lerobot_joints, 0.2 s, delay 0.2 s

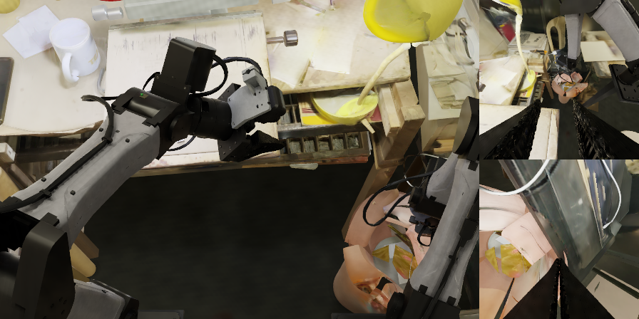R joints -23 149 49 26 31 -9, 259 -437 -208, 0 -57 -82, -30 -78 55, 3. L joints -24 82 59 -26 44 40, 281 -24 191, 14 -83 -54, -99 -15 -3, 49. Camera -114 7 854, 46 3 -89, 2 -100 -2
{"right_j1.pos": -22.8, "right_j2.pos": 148.7, "right_j3.pos": 48.7, "right_j4.pos": 25.6, "right_j5.pos": 31.1, "right_j6.pos": -9.5, "right_grip.pos": 4, "left_j1.pos": -24.1, "left_j2.pos": 82.0, "left_j3.pos": 59.0, "left_j4.pos": -25.6, "left_j5.pos": 44.2, "left_j6.pos": 40.2, "left_grip.pos": 52}

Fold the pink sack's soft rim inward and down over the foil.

{"right_j1.pos": -31.4, "right_j2.pos": 147.7, "right_j3.pos": 45.2, "right_j4.pos": 12.2, "right_j5.pos": 36.0, "right_j6.pos": -13.4, "right_grip.pos": 4, "left_j1.pos": -24.1, "left_j2.pos": 82.0, "left_j3.pos": 59.0, "left_j4.pos": -25.6, "left_j5.pos": 44.2, "left_j6.pos": 40.2, "left_grip.pos": 53}
